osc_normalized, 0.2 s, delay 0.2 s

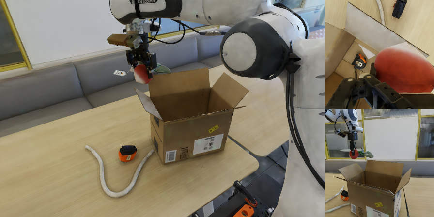R 658 89 415, -11 -1 -99, 94 34 -11, 69. Camera -30 429 790, 69 -44 -58, -53 -85 0

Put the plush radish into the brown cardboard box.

[-0.070, -0.125, 0.004, 0.018, 0.035, -0.144, 0.30]
